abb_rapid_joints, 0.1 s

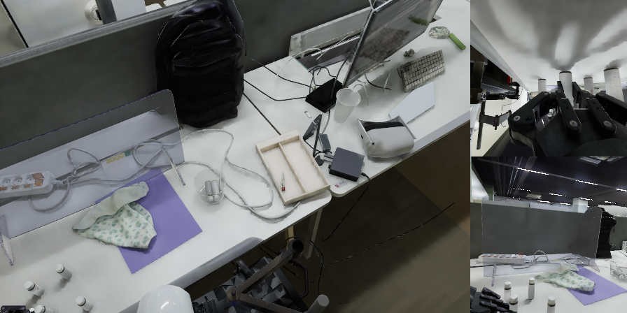R joints 66 49 -9 -101 -29 100 159, 354 285 37, 12 -85 -51, 99 13 3, 22. Camera -114 -67 1078, 51 -32 -80, -53 -85 0
MoveAbsJ [66.1,49.5,-9.5,-101.4,-28.6,100.2,158.7], vmax, fine, tool0;
g_MoveTo 21.9;

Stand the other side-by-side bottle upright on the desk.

MoveAbsJ [66.1,49.3,-9.4,-101.9,-27.6,101.6,156.9], vmax, fine, tool0;
g_MoveTo 0.0;
